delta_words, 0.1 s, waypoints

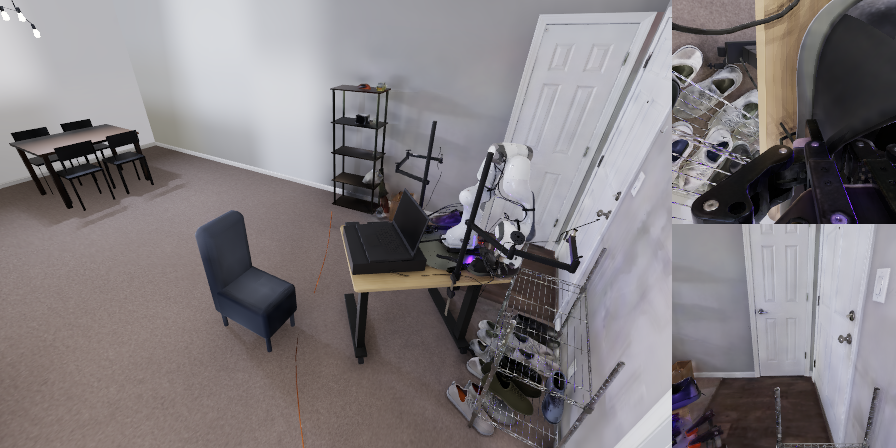R 862 1135 1365, 2 92 40, -11 -39 91, 13. Camera 1211, 0 52 85, 100 0 0

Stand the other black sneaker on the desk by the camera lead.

R down 15 near 11 tipnear 1 tipright 1 close 13
